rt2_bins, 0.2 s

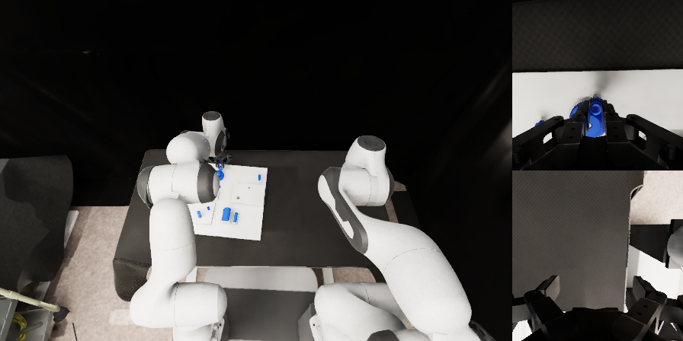R 320 -251 308, -3 1 -100, -100 1 3, 85. L 679 215 58, -1 0 -100, -10 -99 0, 14. Camera -154 41 1202, 57 0 -82, 0 -100 0

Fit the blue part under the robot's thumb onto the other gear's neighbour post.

0 128 128 128 128 128 128 0 129 128 127 128 128 128 254
